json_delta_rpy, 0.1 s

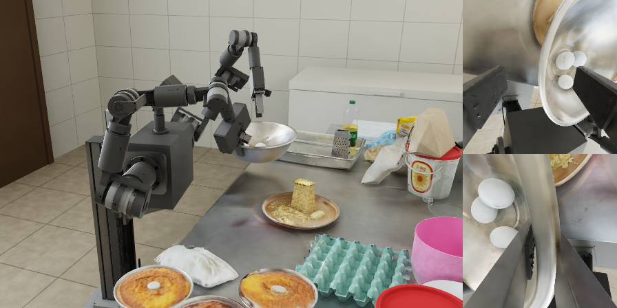R 396 -92 240, 17 47 -86, -29 -81 -50, 8. L 423 176 312, 17 -44 -88, 19 -86 47, 65. Base. Head 0 44. Camera 658 -1647 806, -18 92 -34, 98 19 0

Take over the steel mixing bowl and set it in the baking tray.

{"right": {"grip": 0.00}, "left": {"position": {"x": -8.9, "y": -4.3, "z": 0.4}, "rotation": {"roll": 0.5, "pitch": 1.2, "yaw": -0.2}}}
